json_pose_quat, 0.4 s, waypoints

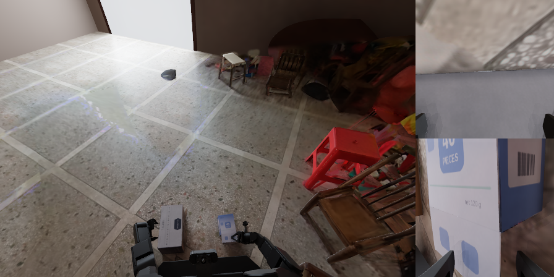R 339 -210 54, 20 76 -62, 3 -64 -77, 50. L 415 343 75, 21 -51 -84, 98 16 14, 92. Camera -48 -16 1464, 70 -3 -71, -5 -100 -1
{"right": {"position": [0.339, -0.210, 0.054], "rotation": [0.424, -0.900, 0.032, -0.098], "gripper": 0.050}, "left": {"position": [0.415, 0.343, 0.075], "rotation": [0.256, 0.636, 0.716, -0.126], "gripper": 0.092}}

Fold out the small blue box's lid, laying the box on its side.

{"right": {"position": [0.338, -0.210, 0.054], "rotation": [0.424, -0.900, 0.031, -0.098], "gripper": 0.008}, "left": {"rotation": [0.257, 0.636, 0.716, -0.127], "gripper": 0.091}}
